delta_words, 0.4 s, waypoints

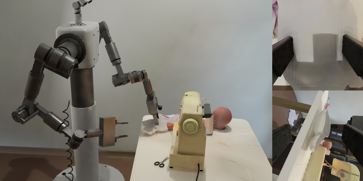R -65 863 1682, 76 21 61, 3 -95 30, 71. L 131 850 1763, 26 97 -3, -10 0 -100, 59. Camera 900, 0 34 94, 100 0 0

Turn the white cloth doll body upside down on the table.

R left 1 near 1 tipaway 0 close 1 L right 1 up 2 tipaway 0 close 40
